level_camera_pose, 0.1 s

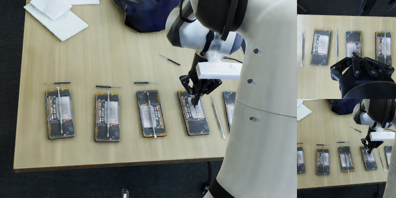R 302 820 564, 3 95 -32, -99 -1 -14, 4. Camera 850, 16 82 55, 98 -19 0
R575705391503595468401499486004

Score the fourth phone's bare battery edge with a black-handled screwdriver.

R576706390505594467401500485000
